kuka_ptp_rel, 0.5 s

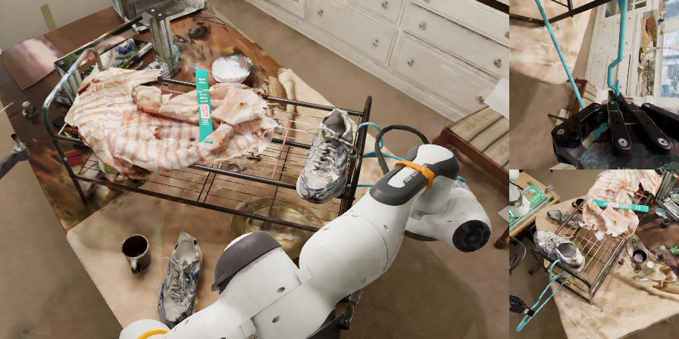R joints -58 33 32 -90 58 149 4, 746 -363 317, 84 22 -50, 52 -4 85, 7. Camera -111 -265 1245, 57 26 -78, 42 -91 0

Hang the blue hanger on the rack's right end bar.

PTP_REL {A1 -0.53, A2 2.41, A3 0.32, A4 -1.11, A5 3.36, A6 -2.31, A7 0.82}
GRIP(0.1)
